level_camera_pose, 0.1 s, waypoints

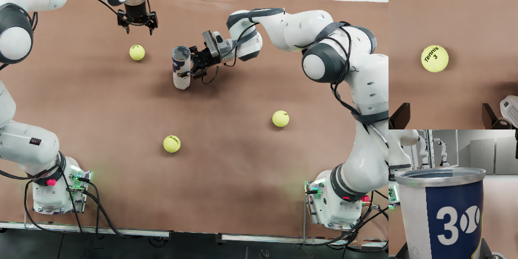R -48 1001 723, -94 17 -30, -30 2 95, 74. L -203 911 825, -4 100 0, 100 4 -3, 85. Camera 1124, 1 91 40, 100 -2 0
R488750431406517470470502595074 L449728456496600500600504497085

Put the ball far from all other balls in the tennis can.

R488750431406517470470502595035 L441743460500600500600500496085
